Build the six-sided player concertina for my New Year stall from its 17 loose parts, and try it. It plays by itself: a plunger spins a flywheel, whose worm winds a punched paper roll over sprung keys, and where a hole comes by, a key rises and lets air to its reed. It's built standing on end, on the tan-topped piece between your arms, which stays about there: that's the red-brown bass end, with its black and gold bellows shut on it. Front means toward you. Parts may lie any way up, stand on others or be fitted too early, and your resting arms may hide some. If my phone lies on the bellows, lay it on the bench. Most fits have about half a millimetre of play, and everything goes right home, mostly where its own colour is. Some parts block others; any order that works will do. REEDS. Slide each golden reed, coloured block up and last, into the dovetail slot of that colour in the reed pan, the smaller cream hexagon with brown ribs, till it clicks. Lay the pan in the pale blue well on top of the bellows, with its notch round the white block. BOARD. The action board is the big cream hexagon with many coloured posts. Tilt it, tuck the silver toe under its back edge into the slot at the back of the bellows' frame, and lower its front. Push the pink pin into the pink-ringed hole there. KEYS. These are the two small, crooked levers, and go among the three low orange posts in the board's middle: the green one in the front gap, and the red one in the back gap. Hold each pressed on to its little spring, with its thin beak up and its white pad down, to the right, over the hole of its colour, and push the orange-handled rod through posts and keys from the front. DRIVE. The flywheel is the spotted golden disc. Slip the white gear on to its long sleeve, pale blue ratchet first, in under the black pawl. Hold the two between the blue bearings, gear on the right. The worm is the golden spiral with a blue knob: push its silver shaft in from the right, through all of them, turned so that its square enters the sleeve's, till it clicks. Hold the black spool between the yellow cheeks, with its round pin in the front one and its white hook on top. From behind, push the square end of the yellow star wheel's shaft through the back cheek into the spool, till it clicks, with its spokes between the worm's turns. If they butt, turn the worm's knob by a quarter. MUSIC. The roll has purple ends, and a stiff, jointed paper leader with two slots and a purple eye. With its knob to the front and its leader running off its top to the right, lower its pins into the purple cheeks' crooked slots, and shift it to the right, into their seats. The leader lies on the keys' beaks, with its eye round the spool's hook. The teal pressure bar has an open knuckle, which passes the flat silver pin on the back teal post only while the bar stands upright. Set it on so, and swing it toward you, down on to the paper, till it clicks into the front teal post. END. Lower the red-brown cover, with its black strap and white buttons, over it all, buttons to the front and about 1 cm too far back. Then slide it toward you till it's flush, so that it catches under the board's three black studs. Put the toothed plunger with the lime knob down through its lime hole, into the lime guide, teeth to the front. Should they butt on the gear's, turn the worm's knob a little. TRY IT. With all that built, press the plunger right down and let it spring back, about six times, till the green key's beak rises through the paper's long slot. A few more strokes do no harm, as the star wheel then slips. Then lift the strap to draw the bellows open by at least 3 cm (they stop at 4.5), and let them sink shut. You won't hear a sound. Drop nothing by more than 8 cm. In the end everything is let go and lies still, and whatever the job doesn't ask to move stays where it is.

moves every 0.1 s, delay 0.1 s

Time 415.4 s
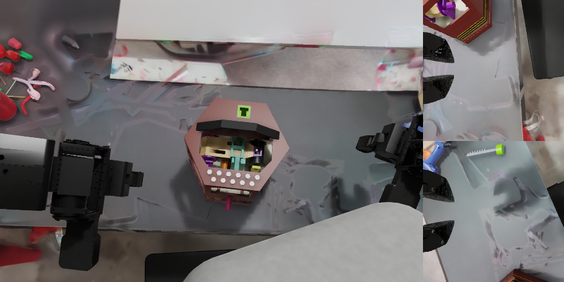C572 R597696303503598521408495539030e644583241 L459675289504598520401501512018e388581238

R561550430492500497500e508514450
R547537440493501497500e504509461
R528521460495501498500e502504477
R510508484e500502490
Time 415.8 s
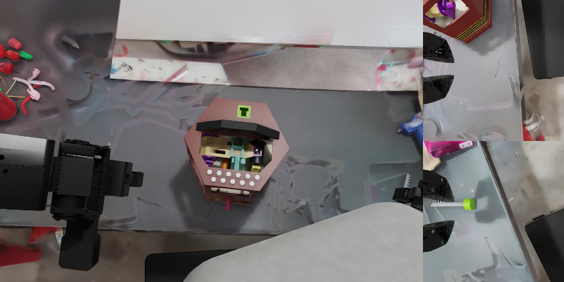C572 R617712280508599511408503538030e648587226 L459675289504598520401501512018e388581238

R503501499
R501500502
hold
hold
